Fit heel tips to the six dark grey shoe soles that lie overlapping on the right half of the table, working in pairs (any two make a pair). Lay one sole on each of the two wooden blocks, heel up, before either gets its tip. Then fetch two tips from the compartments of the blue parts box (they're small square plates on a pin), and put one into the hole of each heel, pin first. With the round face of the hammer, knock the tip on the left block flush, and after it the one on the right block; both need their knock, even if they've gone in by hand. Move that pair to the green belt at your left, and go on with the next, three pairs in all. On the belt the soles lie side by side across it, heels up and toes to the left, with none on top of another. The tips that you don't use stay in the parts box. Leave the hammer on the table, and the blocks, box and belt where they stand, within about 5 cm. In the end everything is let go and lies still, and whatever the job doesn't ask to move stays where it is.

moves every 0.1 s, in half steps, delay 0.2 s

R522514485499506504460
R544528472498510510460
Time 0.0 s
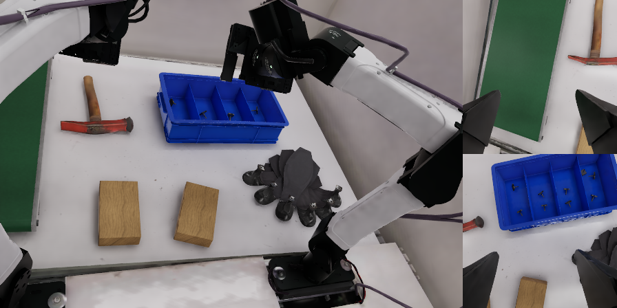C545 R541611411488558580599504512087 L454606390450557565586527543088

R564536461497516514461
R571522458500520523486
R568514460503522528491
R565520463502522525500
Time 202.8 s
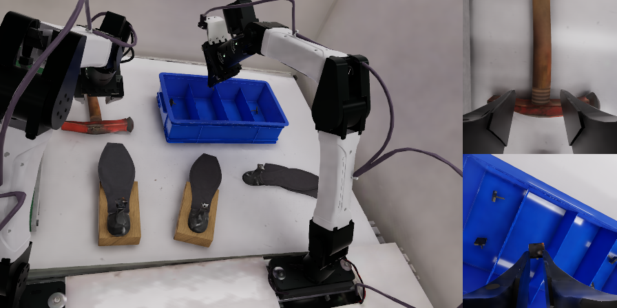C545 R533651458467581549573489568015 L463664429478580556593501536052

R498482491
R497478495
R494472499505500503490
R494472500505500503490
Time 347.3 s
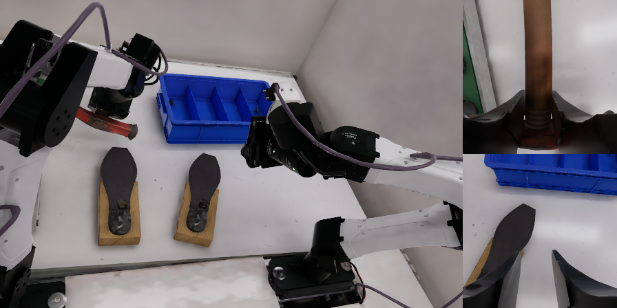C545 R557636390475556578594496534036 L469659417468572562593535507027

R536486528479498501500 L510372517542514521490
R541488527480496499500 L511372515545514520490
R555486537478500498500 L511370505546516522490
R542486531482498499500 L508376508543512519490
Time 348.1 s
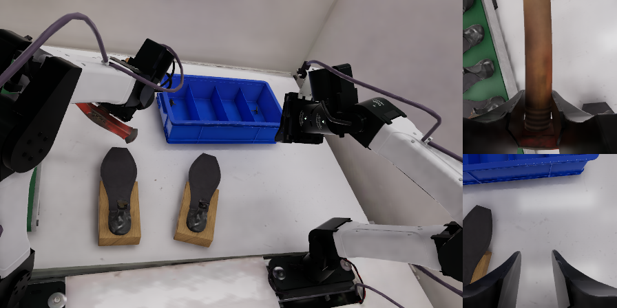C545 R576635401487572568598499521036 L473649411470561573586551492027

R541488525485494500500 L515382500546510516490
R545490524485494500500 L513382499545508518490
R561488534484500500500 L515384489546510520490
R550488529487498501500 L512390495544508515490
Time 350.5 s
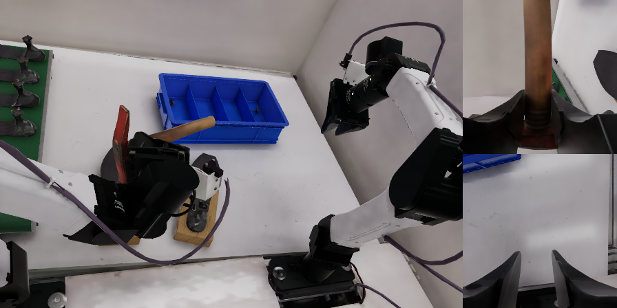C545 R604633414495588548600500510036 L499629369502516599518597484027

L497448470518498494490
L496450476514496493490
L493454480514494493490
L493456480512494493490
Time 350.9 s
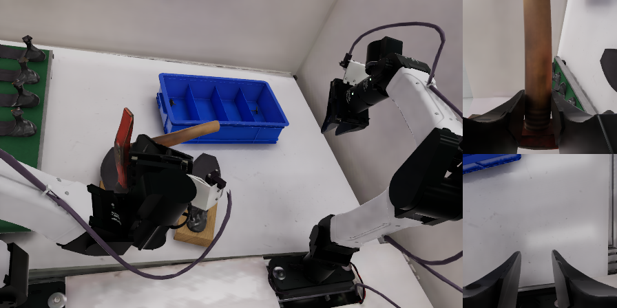C545 R604633414495587548600500509036 L501627364505511599512599489027

L493460480512496493490
L495462480510496492490
L491466485509496490490
L490466491507494487490
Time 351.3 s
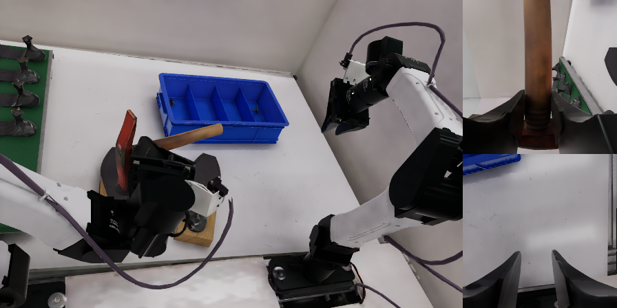C545 R604633414495587548600500509036 L501626362507509599509599491027

L489468495507494487490
L489468495507494487490
L491470496507494487490
L491470496505496487490
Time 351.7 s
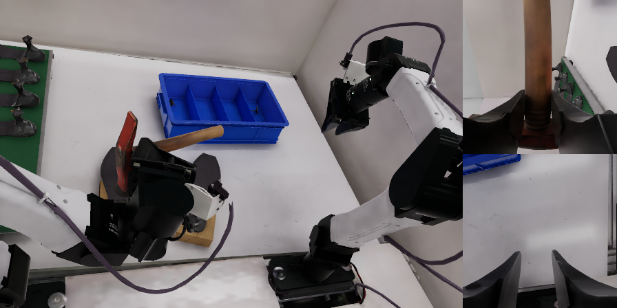C545 R604633414495587548600500509036 L501625361506508599508599492027

L493474496505496487490
L494480499505498489490
L498486500502498492490
L504496501
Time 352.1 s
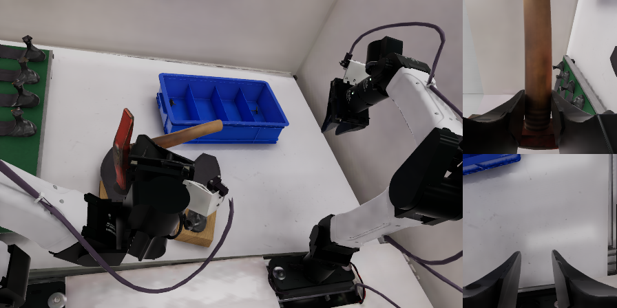C545 R604633414495587548600500509036 L500622361504505600513599494027

L506500501
L506500501
L506500501
L506500501
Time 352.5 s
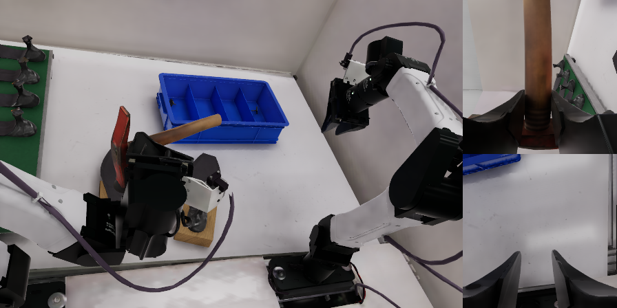C545 R604633414495587548600500509036 L499621361503505600514599495027

L506500501
L506498501
L506496501
L506496501
L504496501
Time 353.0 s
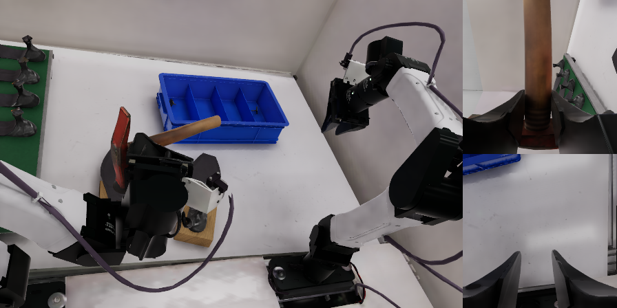C545 R604633414495587548600500509036 L499622361503505600514599494027

hold
hold
hold
hold
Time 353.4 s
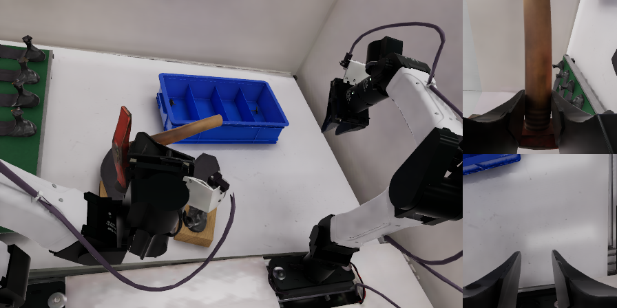C545 R604633414495587548600500509036 L500621361504505600514599494027

L507530504499500510490
L513558507497500520490
L520586511494500530490
L510578509495500528490
L504580507495500528490
L500580506495498526490
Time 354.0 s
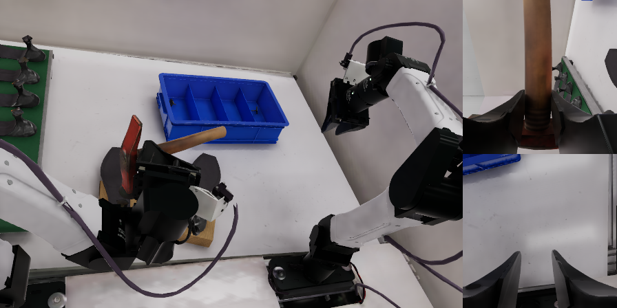C545 R604633414495587548600500509036 L505631362506509599502600491027

L502594507494496530490
L496582507495496528490
L483542504498494514490
L473520501498494501490
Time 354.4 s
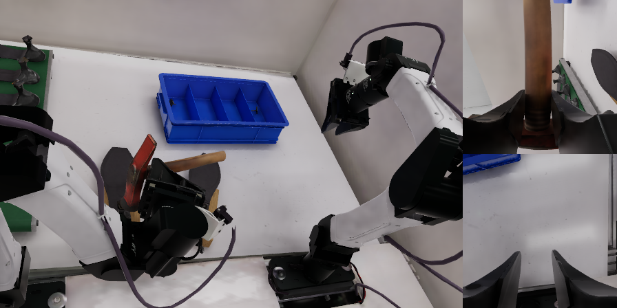C545 R604633414495587548600500509036 L509639363505510599490599490027

L459474498502496484490
L450428495504496468490
L462396496508494461490
L479386501507492463490
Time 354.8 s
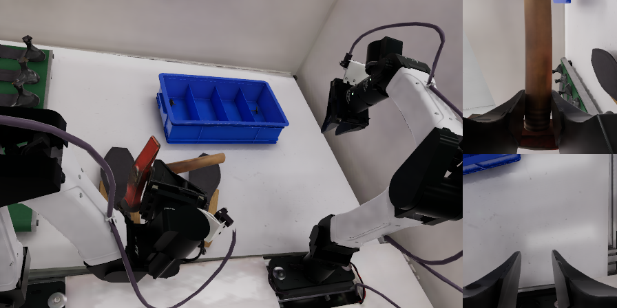C545 R604633414495587548600500509036 L507636362507509599497600491027

L526434511504490485490
L557476519500490502490
L573508521497490512490
L556520516497490512490
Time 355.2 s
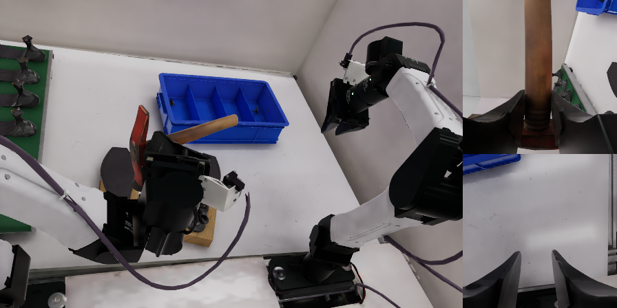C545 R604633414495587548600500509036 L512619364506504600516599495027

L552512515498490508490
L553504518499488504490
L563504520499488504490
L551508517499488506490
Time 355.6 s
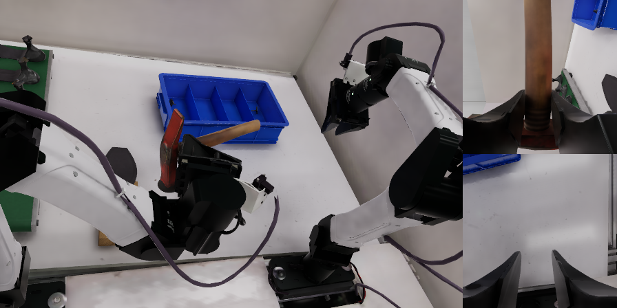C545 R604633414495587548600500509036 L522620366505506600512599494027

L540510514498488508490
L528510511498488508490
L526508511499488506490
L520508509499488506490
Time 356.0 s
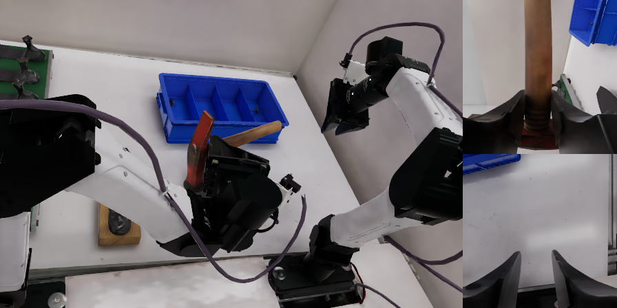C545 R604633414495587548600500509036 L533620368504506600511599493027

L510510509499488506490
L504508507500488506490
L500508506500488506490
L500508506500488506490
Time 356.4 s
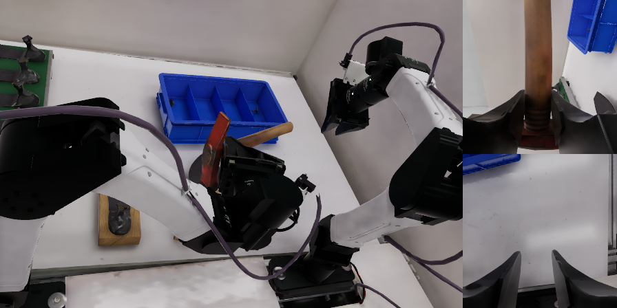C545 R604633414495587548600500509036 L538621369504507600511599492027

L500506506500488506490
L500504506500488506490
L495504505501488504490
L489506503501488504490
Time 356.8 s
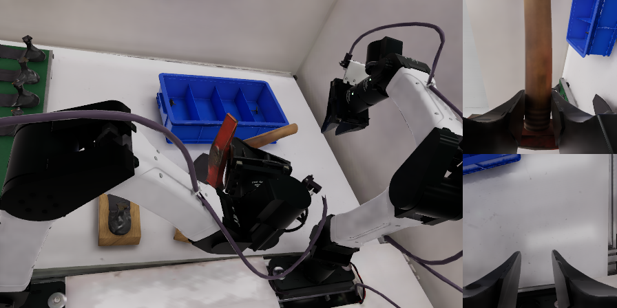C545 R604633414495587548600500509036 L542621370504507600510599492027

L483506502501488504490
L481506501501488504490
L481506501501488504490
L483506502501488504490
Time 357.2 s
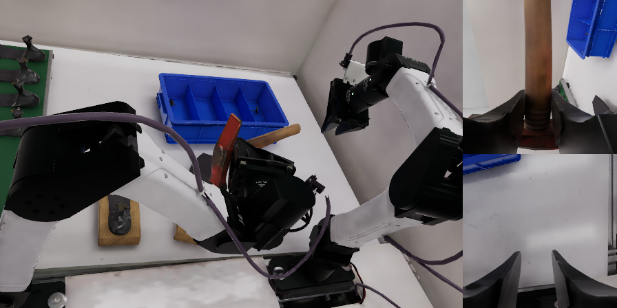C545 R604633414495587548600500509036 L542621370502507600509599492027

L487504503500492502490
L491502504
L495500503
L497498503
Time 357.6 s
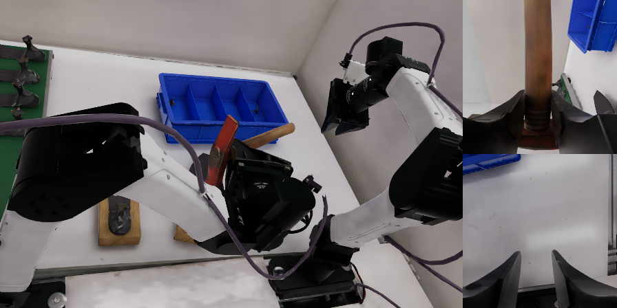C545 R604633414495587548600500509036 L540622370499507600508599493027

hold
hold
hold
hold
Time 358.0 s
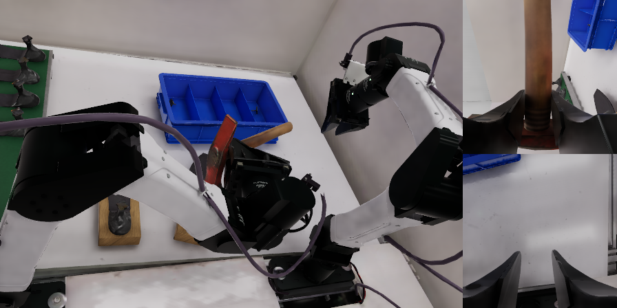C545 R604633414495587548600500509036 L540622371498507600508599493027

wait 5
L505526503499500506490
L510556509497500512490
L513584514496500517490
L514584512496502517490
L513588507496502517490
L512588503496504515490
L512602501496504517490
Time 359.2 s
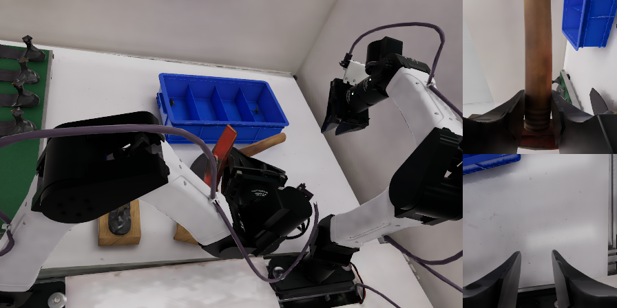C545 R604633414495587548600500509036 L541632373496509599500600491027

L508590500496504517490
L500556498497504514490
L494534499497502505490
L488492497499504496490
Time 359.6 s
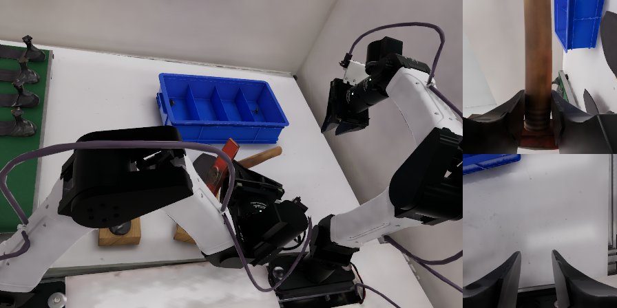C545 R604633414495587548600500509036 L543639373496509599495599491027

L483450496501504488490
L475408494503502480490
L471370493507502473490
L475396492505502479490
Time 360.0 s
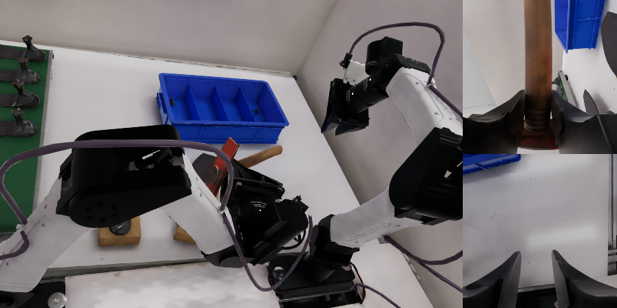C545 R604633414495587548600500509036 L543635373496509600499600491027

L485440494503502488490
L497484497
L500504498498502508490
L500504498499502506490
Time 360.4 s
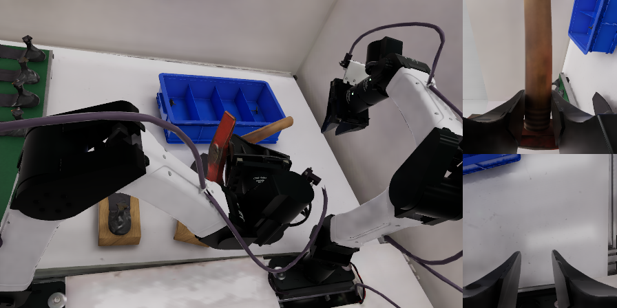C545 R604633414495587548600500509036 L540621372497507600511599494027

L500504498
hold
hold
hold
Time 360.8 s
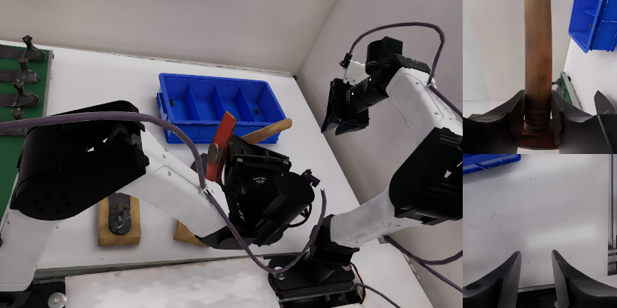C545 R604633414495587548600500509036 L540622372497507600509599493027

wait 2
L476504514498496493490
L450506533496490484490
L431508544494486476490
L414504554491480469490
L412504552492480465490
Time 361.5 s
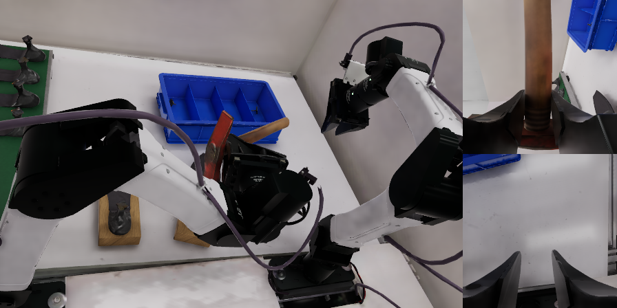C545 R604633414495587548600500509036 L536623376494509599512599492027

L420508546492482465490
L421514544491482465490
L420518546491482465490
L421518544490482466490
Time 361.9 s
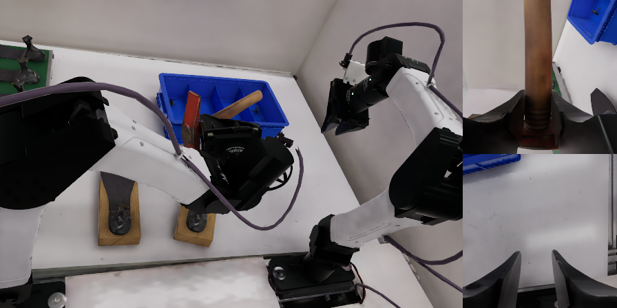C545 R604633414495587548600500509036 L523622384485514598528595490027

L420514546492480465490
L420512546493480463490
L425510545495480464490
L425506545495480462490
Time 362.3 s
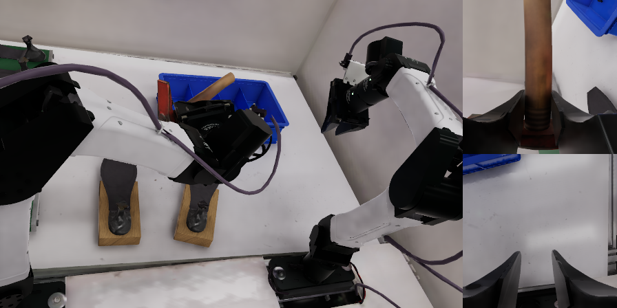C545 R604633414495587548600500509036 L510625392478522595541590488027

L426502547496480460490
L433496545498480458490
L434494547499478456490
L438492550502476453490
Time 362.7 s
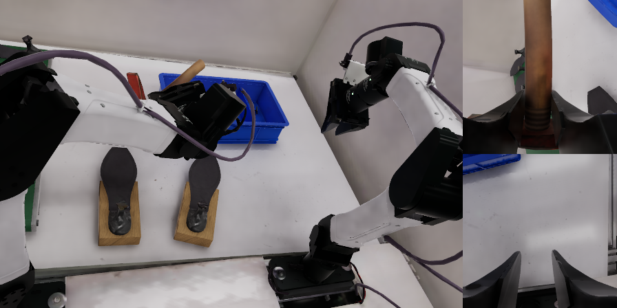C545 R604633414495587548600500509036 L497629400472532590554583487027

L452490543503480457490
L451496547503476455490
L450506549502474453490
L467504541502480459490
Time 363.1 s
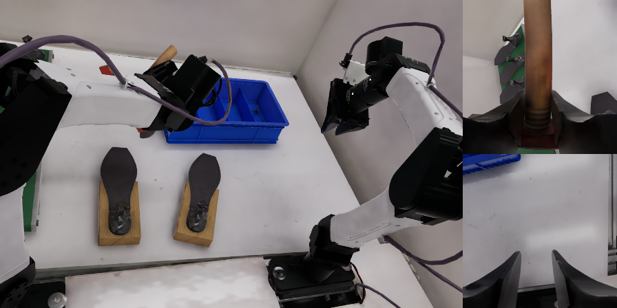C545 R604633414495587548600500509036 L486631406468541585567573491027

L463522546500476461490
L465540549496474460490
L476538544498478467490
L472544546497472462490
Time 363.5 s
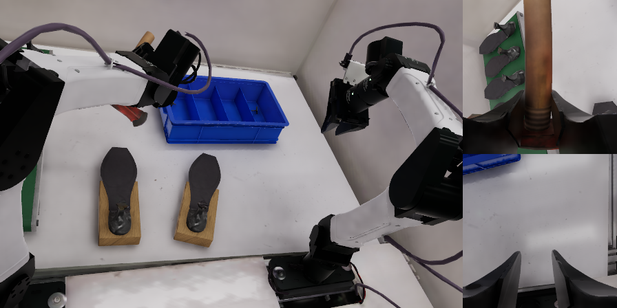C545 R604633414495587548600500509036 L477634412466550579580560497027

L470548546498470460490
L483532543503476466490
L480542545502472461490
L481554541500470459490
